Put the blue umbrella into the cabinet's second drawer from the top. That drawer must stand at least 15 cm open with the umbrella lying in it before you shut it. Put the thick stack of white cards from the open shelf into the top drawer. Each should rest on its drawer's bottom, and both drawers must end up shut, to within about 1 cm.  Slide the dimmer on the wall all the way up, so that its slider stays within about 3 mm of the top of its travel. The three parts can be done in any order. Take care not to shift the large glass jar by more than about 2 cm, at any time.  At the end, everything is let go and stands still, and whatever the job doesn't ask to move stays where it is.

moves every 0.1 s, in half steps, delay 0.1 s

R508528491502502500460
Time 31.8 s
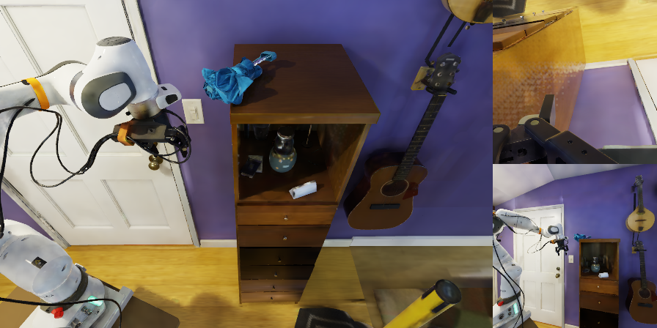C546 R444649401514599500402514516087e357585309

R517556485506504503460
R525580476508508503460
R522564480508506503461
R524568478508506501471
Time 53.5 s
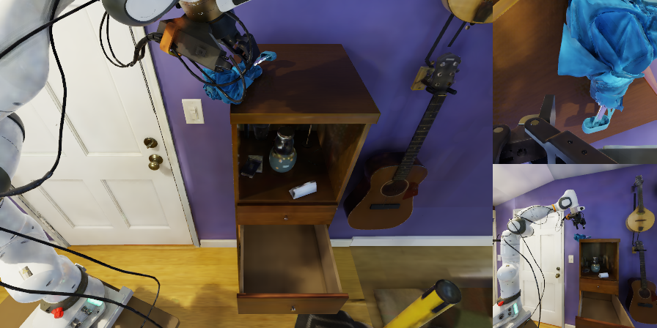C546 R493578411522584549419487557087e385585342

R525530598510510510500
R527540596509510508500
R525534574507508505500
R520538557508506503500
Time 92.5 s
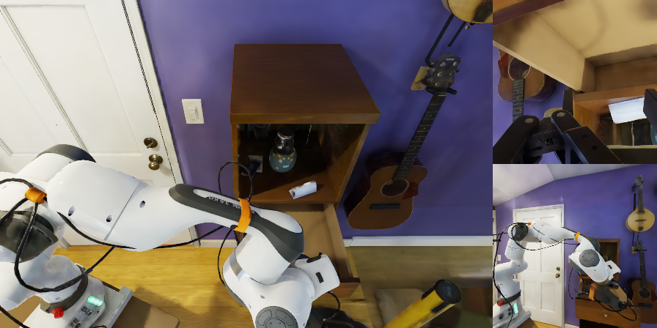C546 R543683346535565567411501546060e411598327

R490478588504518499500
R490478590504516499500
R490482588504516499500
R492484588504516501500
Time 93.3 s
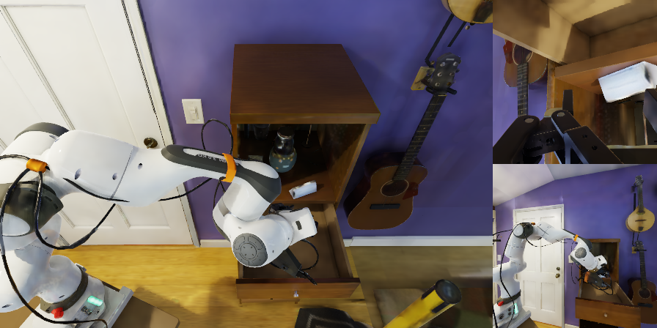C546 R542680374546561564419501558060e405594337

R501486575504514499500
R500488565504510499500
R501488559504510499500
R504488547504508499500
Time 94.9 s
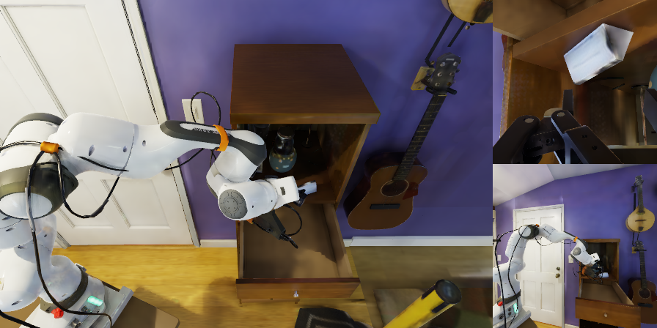C546 R540679398554558561425500566060e403593344

R520496504
R518496503
R512498502
R506500499
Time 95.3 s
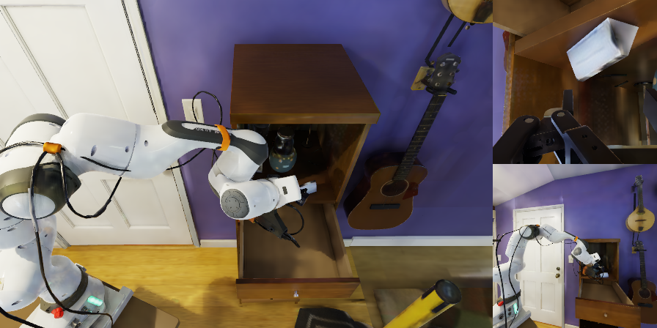C546 R542678398555558561426500567060e404594344

hold
hold
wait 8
R510512514507506493506
R521526532515512486506
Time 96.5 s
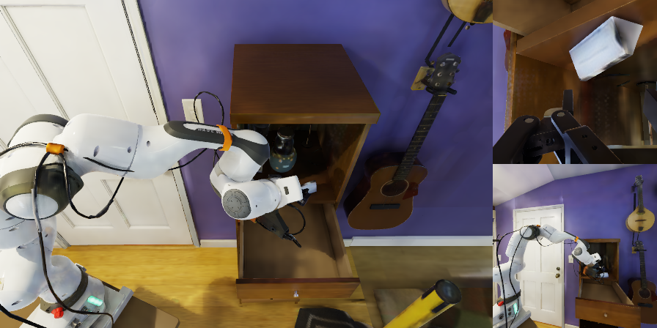C546 R543678398555557561426500567060e405595344

R530540546518516481505
R537550554516516479500
R535542543509512483500
R534538535506508487500
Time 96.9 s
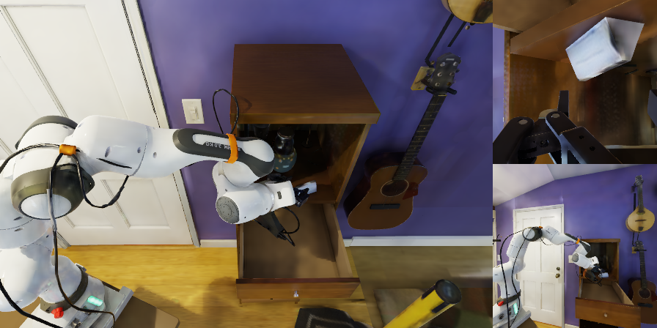C546 R545683403564547561432498573066e408597346

R533532530504506489500
R526522525502504490500
R522524522501502492500
R519524520499502492500
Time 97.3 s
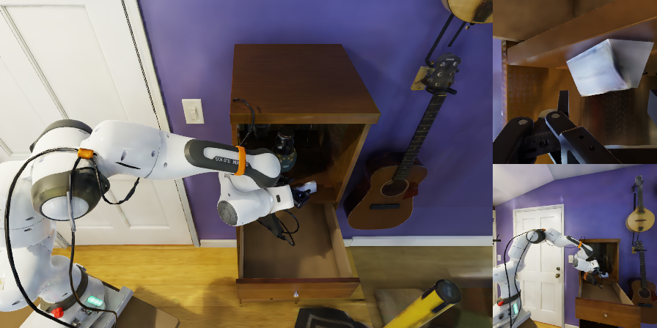C546 R548688406568543560434498575066e413601348

R517524517499500494500
R516520515499500494500
R514518513
R514518513
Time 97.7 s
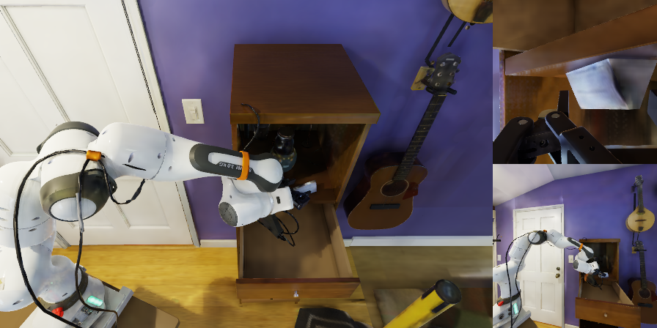C546 R549691407569542560435498576066e415603348

R514518513
R514520513
R512514512499498494500
R512508512499498494500
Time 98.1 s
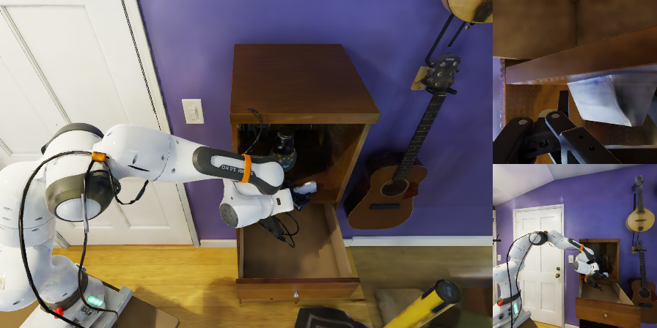C546 R550693407569542559436498577066e416604349

R510502512501498494500
R510498512501498494500
R508498512501498494500
R508500510499498494500
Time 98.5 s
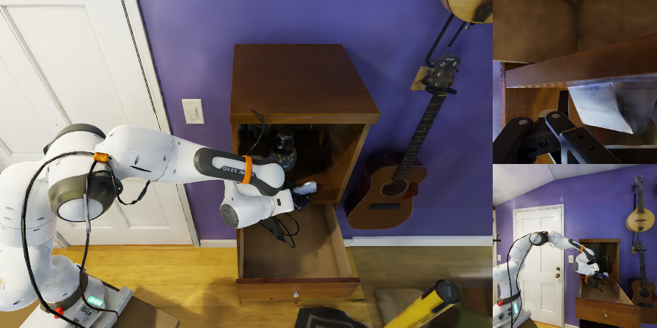C546 R550694408569542559436498577066e417605349

R506502509
R505502505
R504502503
hold
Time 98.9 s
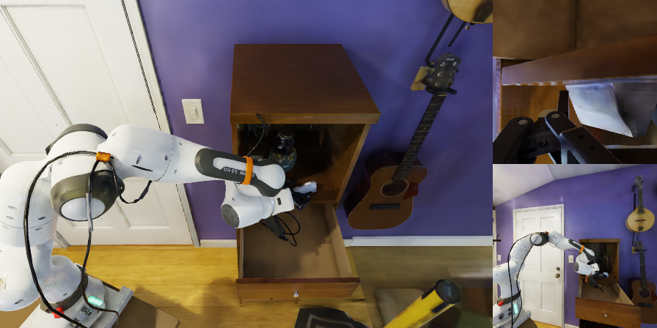C546 R551694409570540559435500576066e417605350

hold
hold
hold
hold
R498500500500500502460
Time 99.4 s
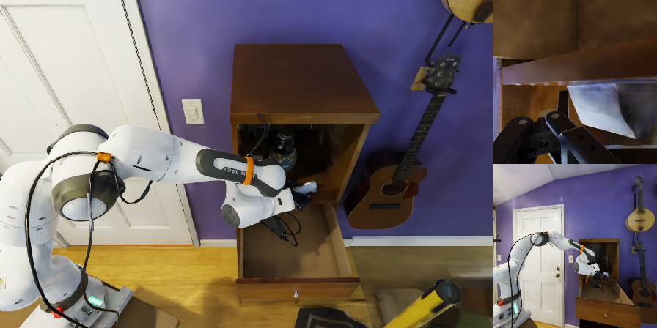C546 R551694409570540559435500576066e417606350

R498500500500500502460
R498498500500500502460
R498498500500500502460
R498500500500500502460
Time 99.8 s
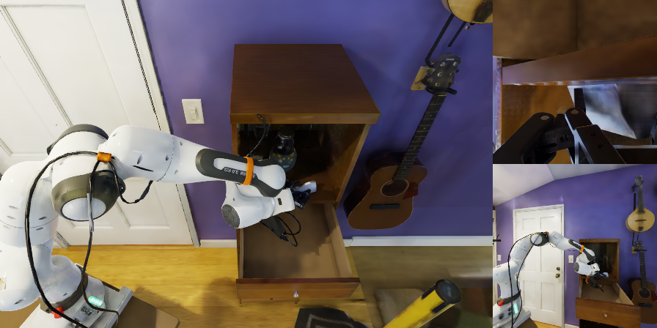C546 R551694409570540559435500576039e417606350

R496500499500500502465
R496500499500500502465
R496500499500500502466
hold
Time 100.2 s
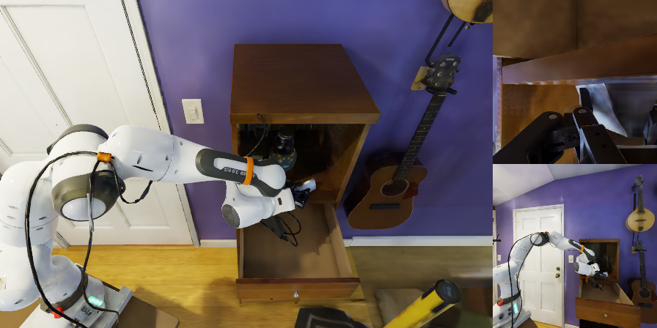C546 R551694409570540559435500576034e417606350

hold
hold
hold
hold
